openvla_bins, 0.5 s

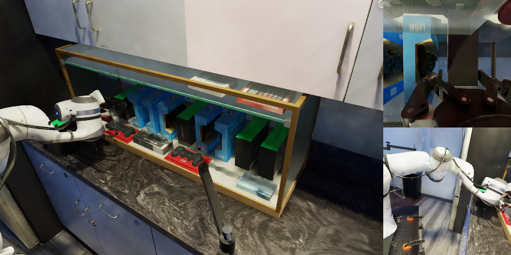R -345 -131 1372, 54 -21 81, -83 -27 49, 83. Camera 793, -6 -83 -56

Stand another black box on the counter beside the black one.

128 128 128 128 128 128 242
